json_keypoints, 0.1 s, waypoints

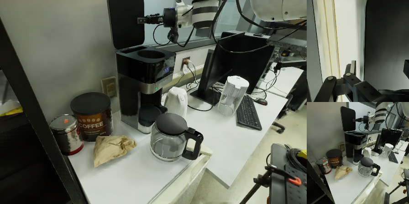R 912 -49 595, 75 64 -13, -65 76 2, 75. Camera 419 514 658, 46 -69 -55, -80 -59 7
{"arm": {"points": [822.0, -126.6, 610.8, 943.3, -85.5, 594.3, 881.4, -12.9, 595.9]}}

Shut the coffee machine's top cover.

{"arm": {"points": [766.6, -137.3, 619.1, 882.7, -92.7, 590.9, 826.1, -28.1, 591.0]}}
